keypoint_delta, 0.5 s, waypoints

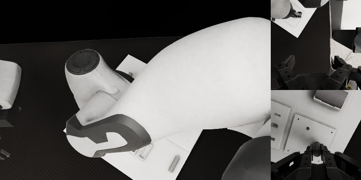R -105 718 294, 0 100 1, -20 1 -98, 15. L -243 449 167, 1 100 0, 2 0 -100, 85. Camera 771, 0 87 50, 100 0 0

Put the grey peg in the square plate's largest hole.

R500506500497500485503500514
